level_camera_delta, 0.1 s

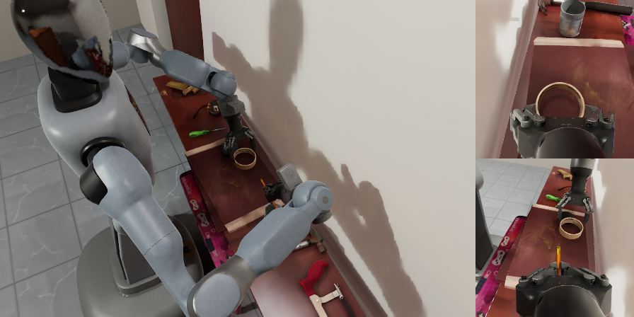R 86 1015 644, -34 74 58, 82 -8 57, 6. L 21 1137 860, 25 86 -43, -87 1 -50, 87. Camera 1201, 0 80 60, 100 0 0

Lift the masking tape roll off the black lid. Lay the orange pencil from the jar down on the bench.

R494517485493485490494 L509522480500501500459
